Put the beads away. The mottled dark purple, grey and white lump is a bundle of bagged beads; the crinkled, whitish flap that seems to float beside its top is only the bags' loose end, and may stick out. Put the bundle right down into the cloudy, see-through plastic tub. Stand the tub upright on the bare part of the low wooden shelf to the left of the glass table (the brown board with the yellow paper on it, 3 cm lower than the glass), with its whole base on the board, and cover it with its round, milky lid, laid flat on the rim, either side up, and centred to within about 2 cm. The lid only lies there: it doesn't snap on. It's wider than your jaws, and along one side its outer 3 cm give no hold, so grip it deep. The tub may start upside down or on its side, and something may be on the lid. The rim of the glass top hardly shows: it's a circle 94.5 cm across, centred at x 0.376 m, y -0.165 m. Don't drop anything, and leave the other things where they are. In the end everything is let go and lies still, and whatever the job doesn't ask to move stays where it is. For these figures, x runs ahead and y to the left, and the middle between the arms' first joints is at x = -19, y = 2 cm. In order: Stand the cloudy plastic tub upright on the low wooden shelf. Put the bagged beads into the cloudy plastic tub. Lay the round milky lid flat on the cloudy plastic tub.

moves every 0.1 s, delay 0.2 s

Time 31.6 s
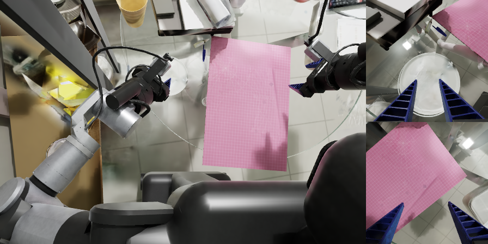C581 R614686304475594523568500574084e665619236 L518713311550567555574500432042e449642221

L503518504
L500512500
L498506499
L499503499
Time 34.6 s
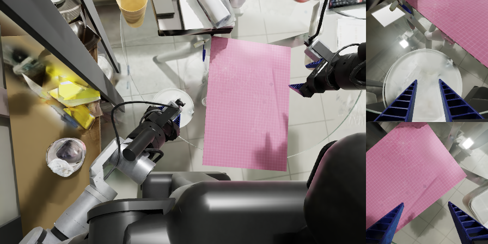C581 R614686304475594523568500574084e665619236 L525719279550567555574501432041e455643193

L501502487
L500502493
L500502496
L499502497
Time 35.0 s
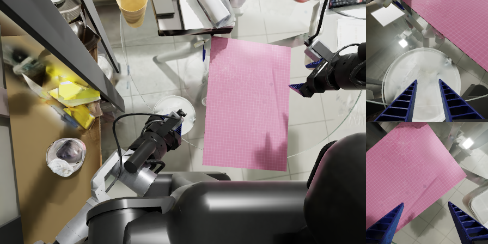C581 R614686304475594523568500574084e665619236 L526719274550567555574500432041e456641188

L499502497
L499502497
L499502497
L499502497
L499502497
L499502497
L499502497
L499502497
L499502497
L499502497
L499491497499500499500
L499481497
L494480494497494489500
L489486489494489479500
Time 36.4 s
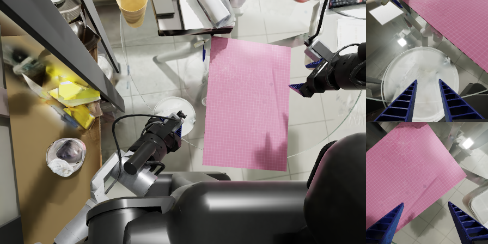C581 R614686304475594523568500574084e665619236 L526717272550568553573499432041e453639188

L481494484493487478500
L482495483492487477500
L484496482492488476500
L484495484493489477500
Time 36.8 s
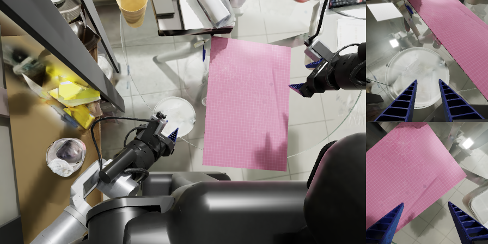C581 R614686304475594523568500574084e665619236 L520712266562553557578461452041e442629193

L485495483492489477500
L485496483492488477500
L487498485492488477500
L488500486492488477500
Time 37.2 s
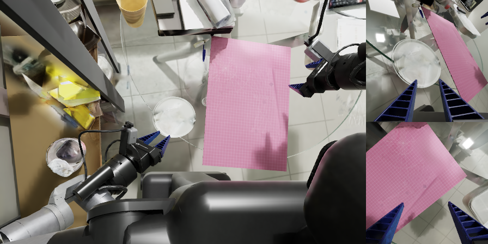C581 R614686304475594523568500574084e665619236 L513710259567539563566430473041e436625202

L491503491493488476500
L494507493493488476500
L496511497493488477500
L497513499493488477500
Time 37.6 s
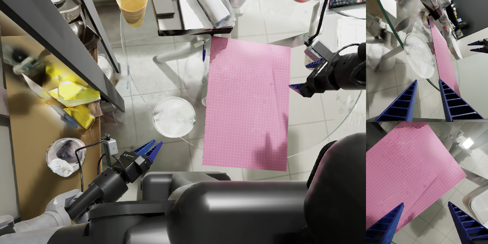C581 R614686304475594523568500574084e665619236 L510711255566525571543410492041e440630203

L499513501494489479500
L499513501495490482500
L499508502497493488500
L499505502498496493500
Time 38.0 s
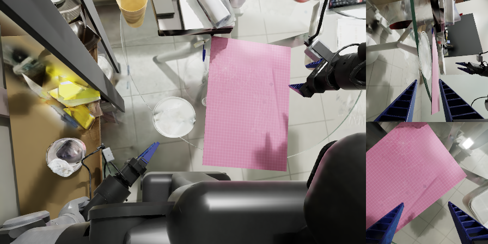C581 R614686304475594523568500574084e665619236 L509717255560514579513401508041e449641202

L498501503499498496500
L500498502
L500497502
L500497502
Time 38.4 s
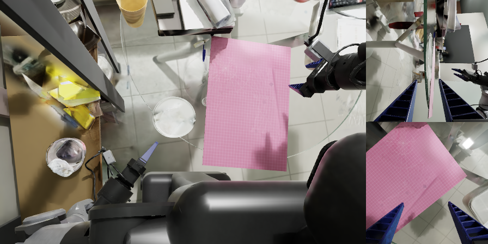C581 R614686304475594523568500574084e665619236 L509719255558513580507401511041e454645202

L500497502
L500497502
L500498502
L500499502
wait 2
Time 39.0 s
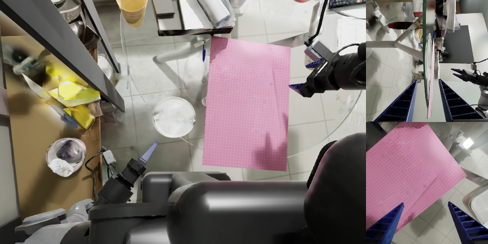C581 R614686304475594523568500574084e665619236 L509718255558512581507401510041e454645202

hold
L503500506
L507501511
L512502517
L515503520
L511502517
L507501510
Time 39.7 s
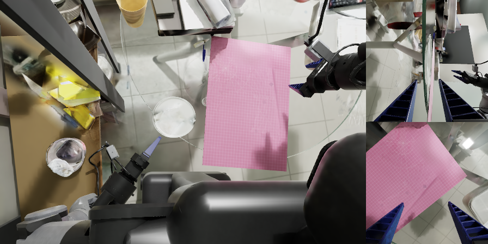C581 R614686304475594523568500574084e665619236 L513719261558512581507401510041e455646204

L503501504500500501460
L502500501500500501460
L501500500500500500474
L500501499500500500494
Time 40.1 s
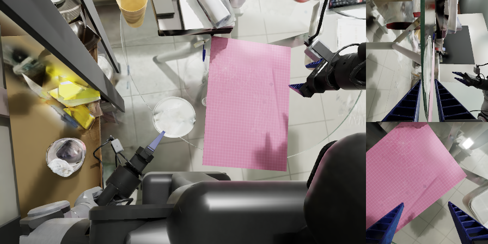C581 R614686304475594523568500574084e665619236 L515719264558512581507401510006e455647205

L499502499
L500502499
hold
hold
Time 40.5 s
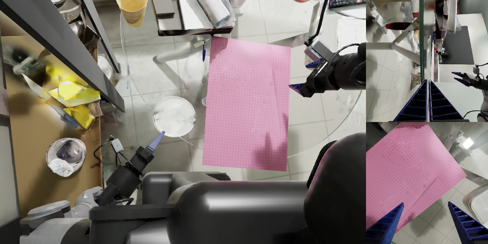C581 R614686304475594523568500574084e665619236 L515719264557512581507401510005e454646204

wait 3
L499489499
L499477499
L485465493501492500496
L474459487502484499497
L460468477501477498497
L450475474501472498497
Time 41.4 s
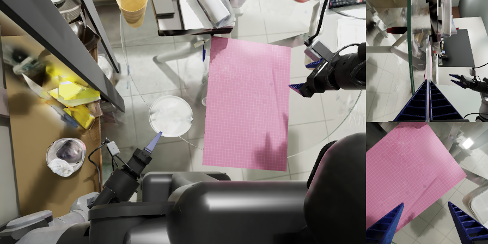C581 R614686304475594523568500574084e665619236 L509708261549513586507401511005e449639198

L446483471501470500497
L446485472502470500497
L446490472502470500497e529491458
L445494470501470501497e534491460
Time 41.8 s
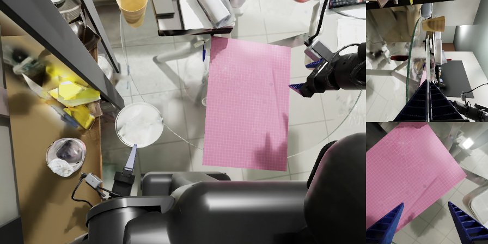C581 R614686304475594523568500574084e665619236 L484700249504510599500401510005e454633179

L442498469501469501497
L442501470501470501497
L452502474501474501497e533501482
L457502476501477501497e533501483
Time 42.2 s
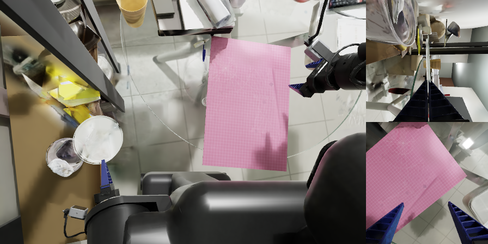C581 R614686304475594523568500574084e665619236 L464700239467510594497401510005e464631169

L468501482501483501497
L480499490501490501497
L492498496501496501497
L497497499e508499496
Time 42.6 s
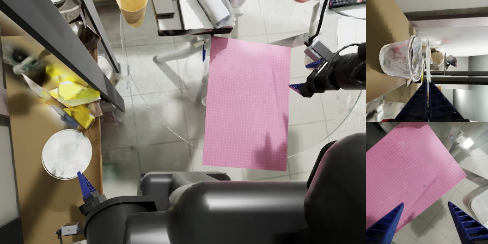C581 R614686304475594523568500574084e665619236 L451702232445509583495400508005e473632164

L499498500e508499496
L498498499
L499497500
L499497500
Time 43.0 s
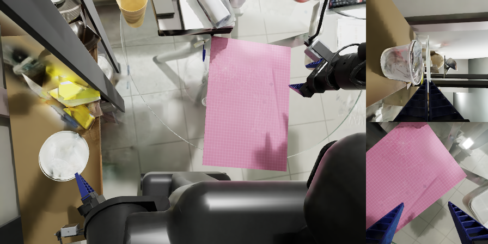C581 R614686304475594523568500574084e665619236 L450702232444509582495400508005e475632163

L499498500
hold
hold
hold
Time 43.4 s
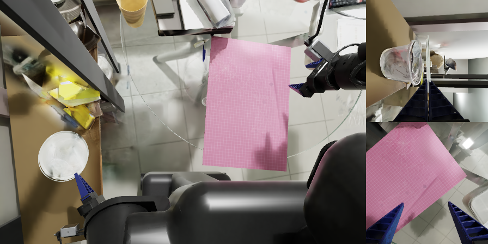C581 R614686304475594523568500574084e665619236 L450701232444508582496400507005e475633164

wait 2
L500504500
L500509500
L501512501
L501512501e516509503
L500510501e517507501
L497510498
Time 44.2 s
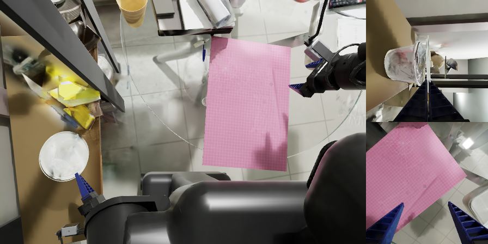C581 R614686304475594523568500574084e665619236 L451705233445508583495400506005e477635165

L498506499
L501503501
L501502500
L501502500
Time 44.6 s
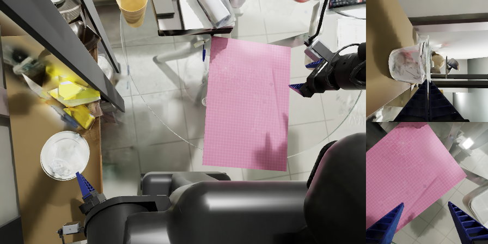C581 R614686304475594523568500574084e665619236 L450707232444508582496400507004e480637166

L501502500
L501502500
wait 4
L500501500500500499540
L500501500500500499540
L499497500501499501540
L499497500501499501526
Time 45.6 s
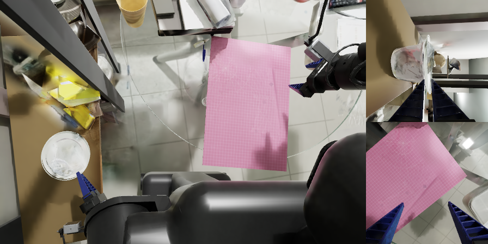C581 R614686304475594523568500574084e665619236 L450708232444509582495400508041e480637166

L499499500500500500513
hold
hold
hold
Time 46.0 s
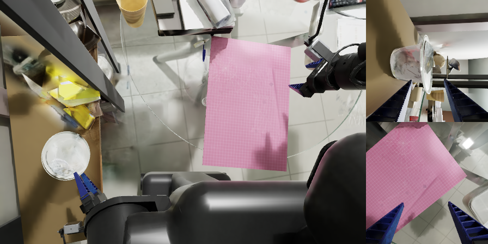C581 R614686304475594523568500574084e665619236 L450707232444509582495400507060e481637166

hold
L506500492
L511500485
L519501476
L522501471
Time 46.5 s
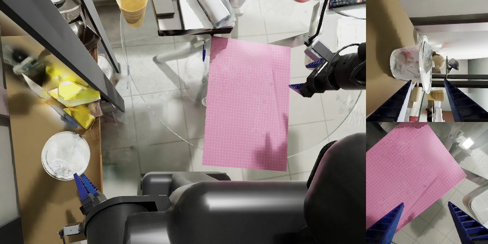C581 R614686304475594523568500574084e665619236 L452707229444508582495400507060e482637165

L517502477e520501498
L511501486e516500498
L502500492
L501500497
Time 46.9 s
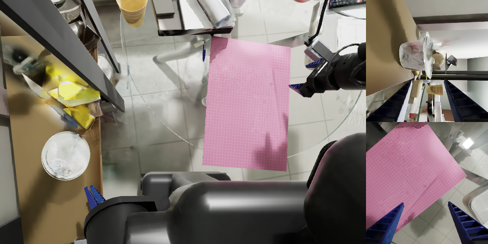C581 R614686304475594523568500574084e665619236 L458707221444509582495400507060e487637164

hold
hold
hold
hold
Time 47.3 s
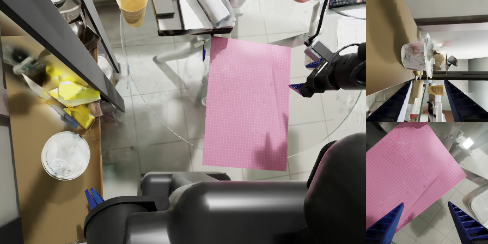C581 R614686304475594523568500574084e665619236 L458707220444509582495400508060e489637164

hold
hold
hold
hold
